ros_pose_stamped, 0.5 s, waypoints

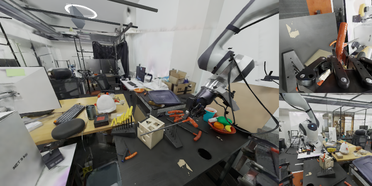R 451 95 291, 22 62 -75, 41 64 65, 17. Camera 324 529 564, 71 -61 -35, -65 -76 1
pose: {position: {x: 0.4510, y: 0.0955, z: 0.2913}, orientation: {x: 0.236, y: 0.905, z: 0.353, w: 0.032}}
gripper: {position: 0.0167}

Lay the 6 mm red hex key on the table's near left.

pose: {position: {x: 0.4411, y: 0.1211, z: 0.0792}, orientation: {x: 0.108, y: 0.900, z: 0.419, w: 0.046}}
gripper: {position: 0.0004}
